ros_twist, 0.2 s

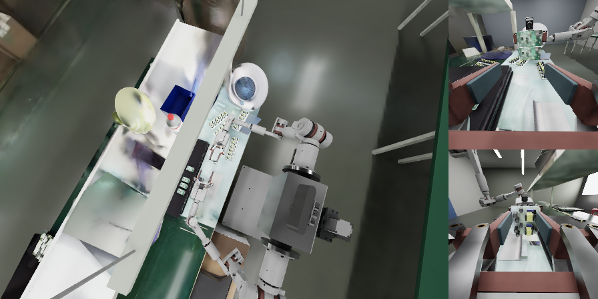R 438 -143 178, 0 100 1, 100 0 0, 41. L 452 -50 147, 7 -98 -18, -100 -6 -6, 68. Camera 292 60 1418, 8 -23 -97, -93 -36 0

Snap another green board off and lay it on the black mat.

right_twist: {linear: {x: 0.000, y: 0.000, z: 0.000}, angular: {x: 0.00, y: 0.00, z: 0.00}}
right_gripper: {position: 0.000}
left_twist: {linear: {x: -0.042, y: -0.128, z: 0.001}, angular: {x: -0.58, y: 0.23, z: -0.19}}
left_gripper: {position: 0.069}
